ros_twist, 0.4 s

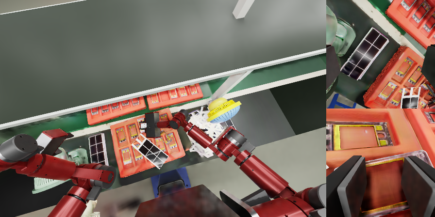R 456 88 80, 28 67 -69, 96 -18 21, 32. L 419 430 299, 27 1 -96, 64 -75 17, 78. Camera 275 -8 904, 30 -8 -95, -25 -97 0

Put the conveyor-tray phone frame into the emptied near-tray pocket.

right_twist: {linear: {x: -0.045, y: -0.002, z: -0.010}, angular: {x: 0.01, y: 0.06, z: 0.00}}
right_gripper: {position: 0.038}
left_twist: {linear: {x: 0.000, y: 0.000, z: 0.000}, angular: {x: 0.00, y: 0.00, z: 0.00}}
left_gripper: {position: 0.078}
